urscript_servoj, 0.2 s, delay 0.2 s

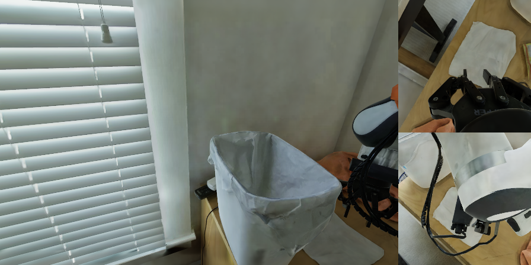R joints -14 17 -3 -129 15 131 29, 468 -115 77, -16 24 -96, 86 50 -1, 46. Camera 256 429 506, 88 -27 -39, -29 -96 -1
servoj([-0.2523, 0.2881, -0.0589, -2.2433, 0.2696, 2.2912, 0.5140])
rq_move(123)

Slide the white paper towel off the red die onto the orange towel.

servoj([-0.2671, 0.3631, -0.0585, -2.2177, 0.3351, 2.3494, 0.5406])
